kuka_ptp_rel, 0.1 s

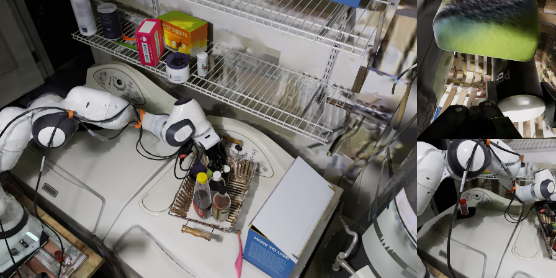R joints -20 44 -20 -84 -20 145 54, 612 -519 91, 2 -52 -85, 94 29 -16, 42. Camera -51 -902 1210, 52 36 -77, 57 -82 0

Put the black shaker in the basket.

GRIP(58.2)
